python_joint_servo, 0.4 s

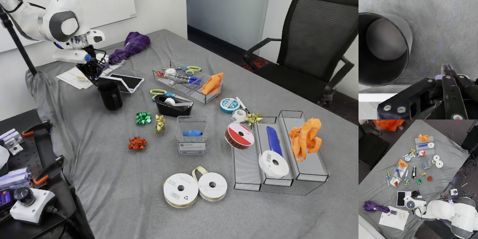R joints -6 15 26 -143 -17 157 -2, 433 185 92, 1 1 -100, -59 81 0, 0. Camera 274 -721 606, 39 63 -67, 82 -57 -5
arm.servo_j([-0.102, 0.265, 0.456, -2.503, -0.305, 2.748, -0.034])
arm.gripper.move(0.000)

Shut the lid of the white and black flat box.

arm.servo_j([-0.061, 0.331, 0.472, -2.301, -0.280, 2.582, -0.025])
